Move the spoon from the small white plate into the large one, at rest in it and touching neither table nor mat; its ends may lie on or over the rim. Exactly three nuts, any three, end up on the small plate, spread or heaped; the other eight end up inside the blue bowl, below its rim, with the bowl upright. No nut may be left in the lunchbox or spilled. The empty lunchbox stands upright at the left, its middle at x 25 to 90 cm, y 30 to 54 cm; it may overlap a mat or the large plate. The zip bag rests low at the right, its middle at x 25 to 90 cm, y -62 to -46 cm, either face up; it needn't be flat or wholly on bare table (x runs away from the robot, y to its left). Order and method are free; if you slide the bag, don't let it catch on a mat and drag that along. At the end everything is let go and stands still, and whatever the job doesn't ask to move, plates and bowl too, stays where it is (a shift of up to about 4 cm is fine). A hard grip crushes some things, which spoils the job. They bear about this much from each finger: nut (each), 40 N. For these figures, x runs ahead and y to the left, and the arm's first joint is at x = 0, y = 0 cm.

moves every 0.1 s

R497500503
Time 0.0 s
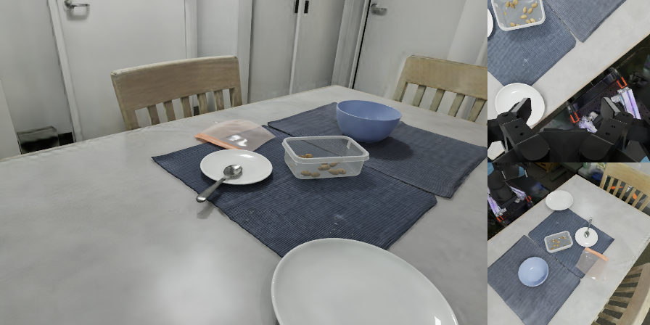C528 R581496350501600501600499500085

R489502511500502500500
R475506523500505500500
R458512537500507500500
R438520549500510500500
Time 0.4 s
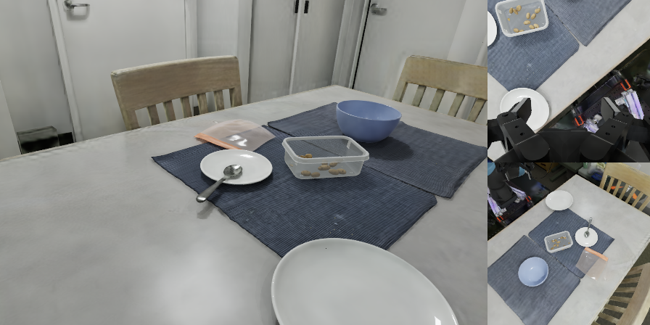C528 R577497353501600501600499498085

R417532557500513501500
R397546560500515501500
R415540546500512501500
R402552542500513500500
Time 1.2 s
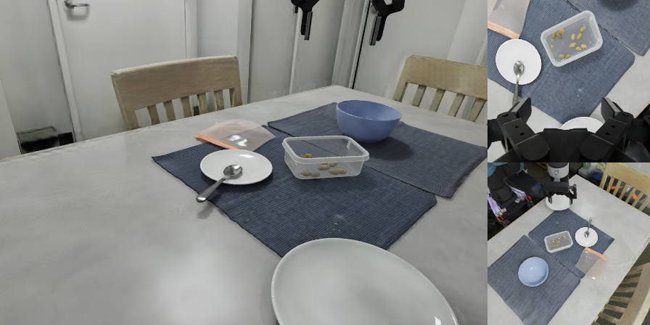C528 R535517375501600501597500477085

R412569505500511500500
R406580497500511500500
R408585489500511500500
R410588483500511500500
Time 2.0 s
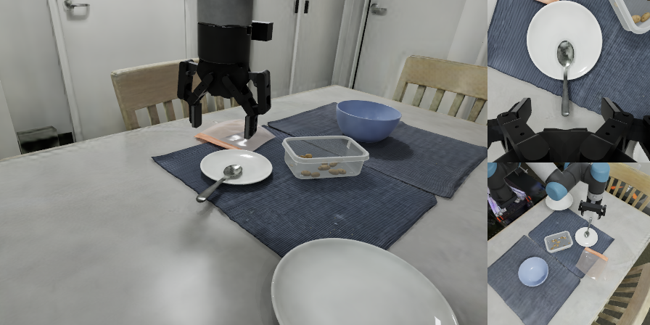C528 R493554372500600500592500460085

R488516494
R494509496
R497506498
R499504498
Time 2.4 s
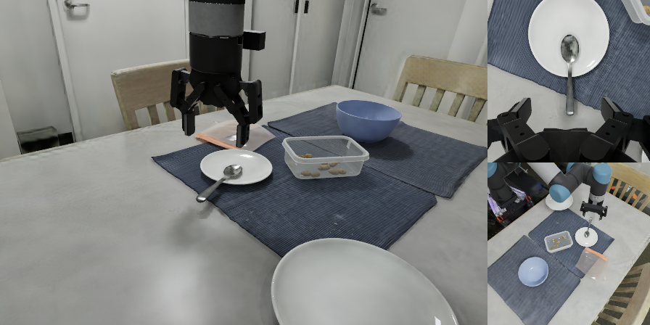C528 R490557371500600500591500459085

R499503499
hold
hold
hold
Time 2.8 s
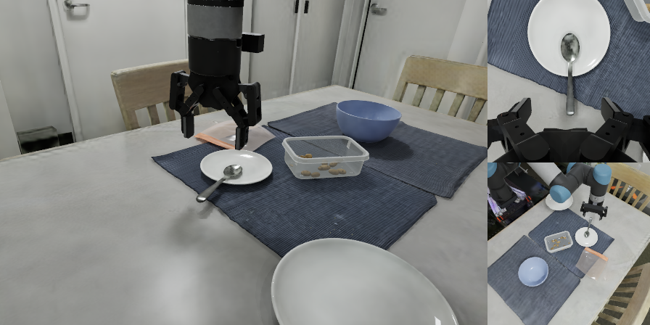C528 R490558371500600500591500459085

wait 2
R500519500
R501554499
R502573497
R503565497
R503547497
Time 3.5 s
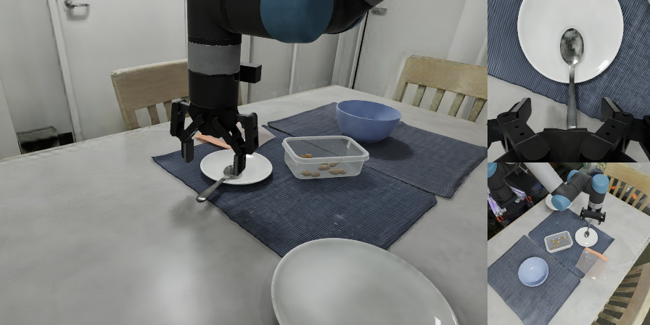C528 R490571371500600500591500459085

R503528497
R502515498
R502508498
R502504498
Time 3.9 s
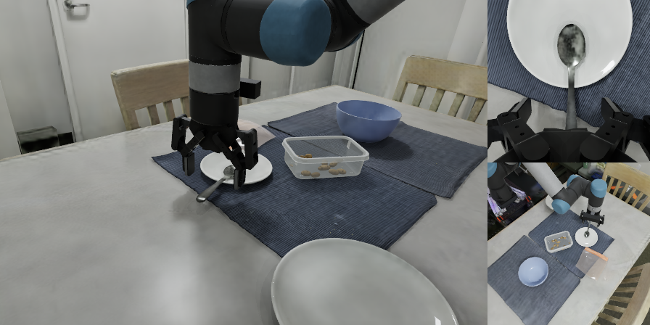C528 R490575371500600500591500459085

R502503498
R501501499
hold
hold
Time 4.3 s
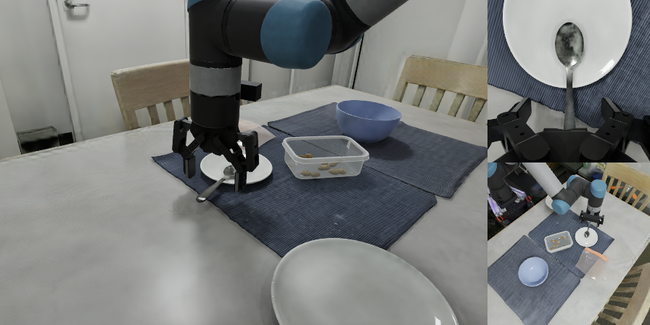C528 R491576371500600500591500459085

hold
hold
R500499500501500500460
R500499500501500500460
R500499500501500500460
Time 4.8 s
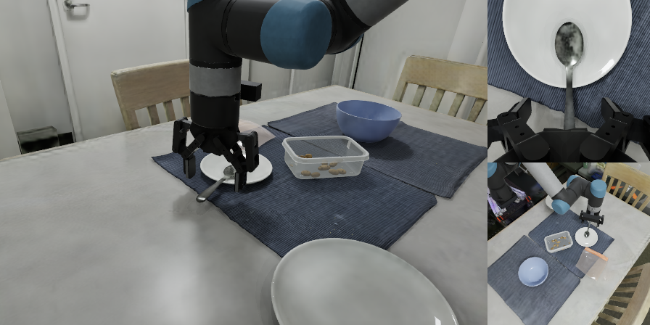C528 R491576370500600500591500459085

hold
R500499501500500500460
R500499501500500500460
R500499501500500500460
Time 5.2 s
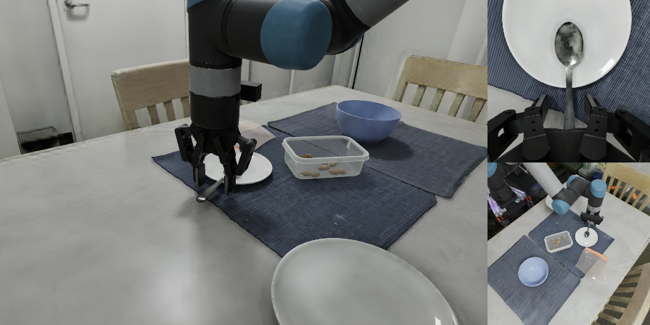C528 R491576370500600500591500459045

R500499501500500500460
R500499501500500500460
R500499501500500500472
R500499501500500500487
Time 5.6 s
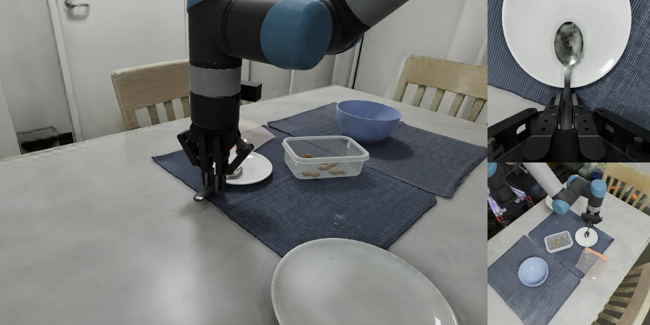C528 R491576370501600500591500459011

R500499501500500500490
R500499501500500501490
R499499501500500501490
hold
R502495493500497500490
R511484474500490500490
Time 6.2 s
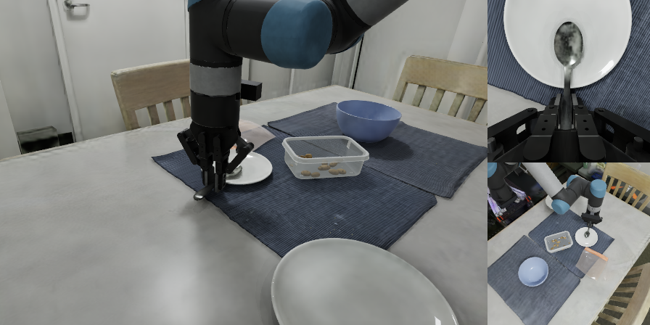C528 R491576370500600500592500460011

R524471447500481500490
R541459417500470500490
R557452393500461500490
R549462410500468500490
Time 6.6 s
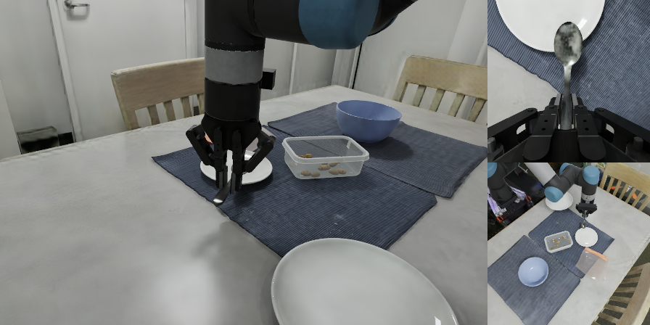C528 R499567354500600500598500480011

R559465403500465500490
R564471404500465500490
R567477407500465500490
R558483423500471500490
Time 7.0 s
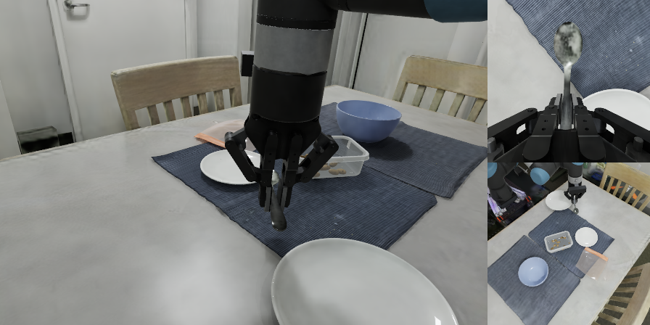C528 R513559332500600500600500509011

R542490446500479500490
R526496467500487500490
R514499482500493499490
R507501490500497499490
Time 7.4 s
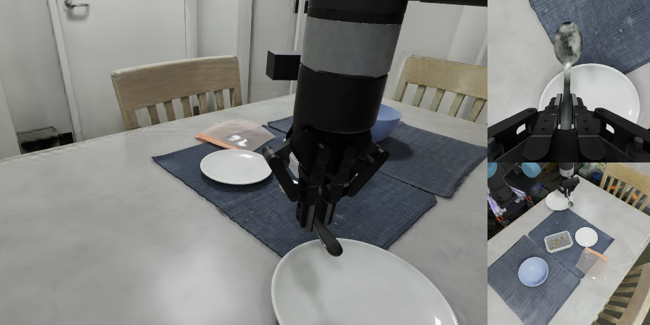C528 R521556322500600500598500522011

R504501495
R502501496
R502501497
R501501498
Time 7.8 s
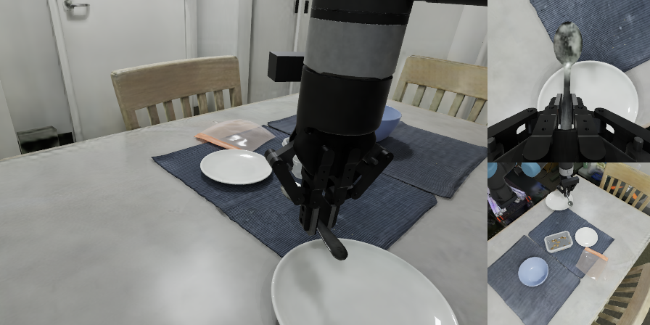C528 R522557321500600500597500523011

hold
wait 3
R507513491500496500490
R526538468500487500490
R547560446500479501490
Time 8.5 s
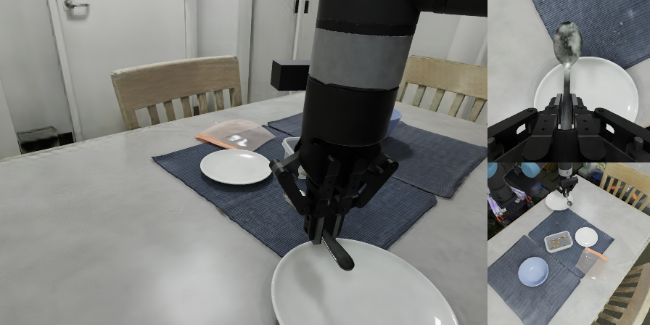C528 R524560318500600500596500527011

R554564440500477500490
R545551451500481500490
R531533467500487500490
R518518482500493500490
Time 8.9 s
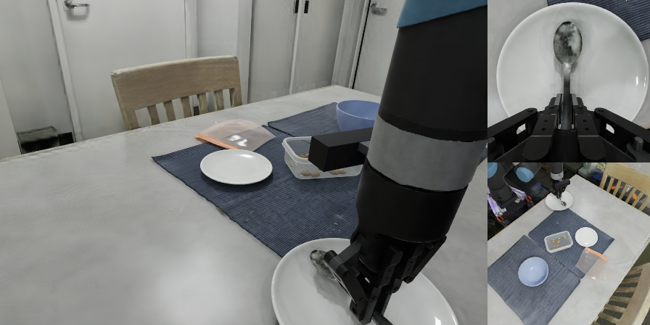C528 R534572307500600500591500541011

R509509491500496500490
R504505496
R502503498
hold
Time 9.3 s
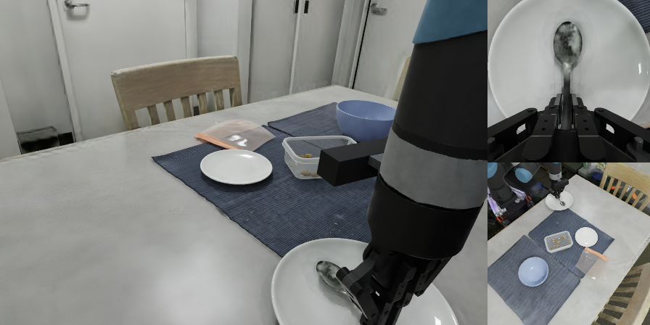C528 R537574304500600500590500544011

hold
hold
hold
hold
R499499501500501500514
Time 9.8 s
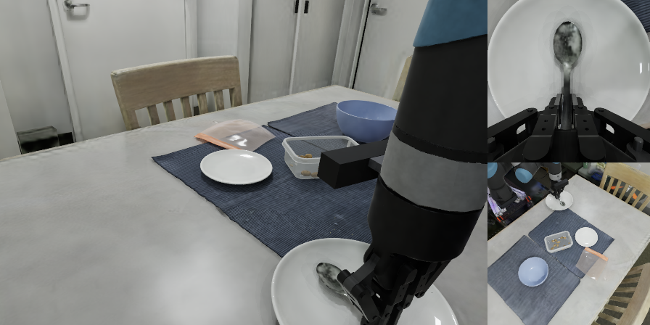C528 R537574304500600500590500544011

R499499501500501500513
R499499501500501500513
R499499501500501500513
R499499501500500500512
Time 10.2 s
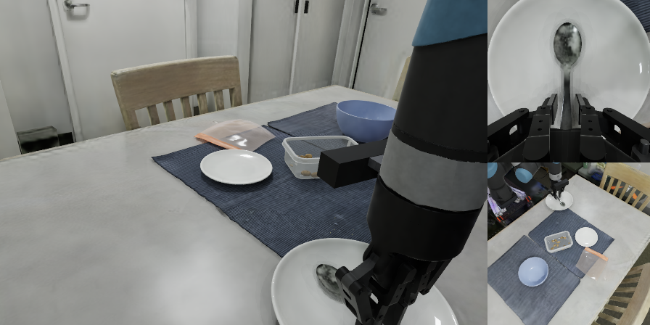C528 R537574304500600500590500544024

hold
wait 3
R496496510
R485486537500501500500
R472470576500503500500
